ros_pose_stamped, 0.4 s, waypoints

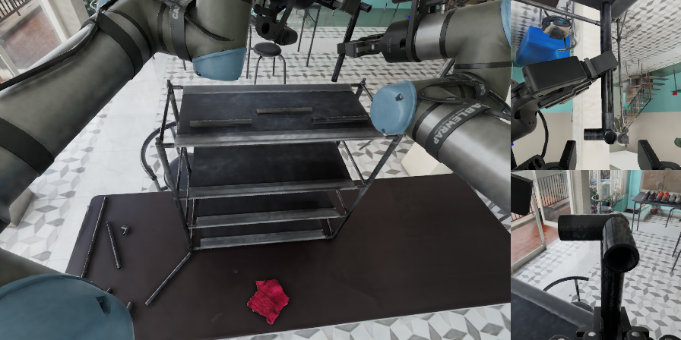R 645 -304 702, 80 42 -43, 47 -88 0, 14. L 614 -254 800, 45 -83 -34, 88 48 0, 56. Camera 74 -4 945, 65 -13 -75, -13 -99 6
right_pose: {position: {x: 0.6454, y: -0.3039, z: 0.7024}, orientation: {x: -0.820, y: -0.203, z: -0.520, w: 0.128}}
right_gripper: {position: 0.0145}
left_pose: {position: {x: 0.6139, y: -0.2539, z: 0.8004}, orientation: {x: 0.419, y: 0.702, z: -0.293, w: 0.496}}
left_gripper: {position: 0.0562}

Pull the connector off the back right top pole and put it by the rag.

right_pose: {position: {x: 0.6438, y: -0.3027, z: 0.7049}, orientation: {x: -0.819, y: -0.204, z: -0.520, w: 0.128}}
right_gripper: {position: 0.0000}
left_pose: {position: {x: 0.6130, y: -0.2565, z: 0.8072}, orientation: {x: 0.413, y: 0.700, z: -0.296, w: 0.502}}
left_gripper: {position: 0.0555}
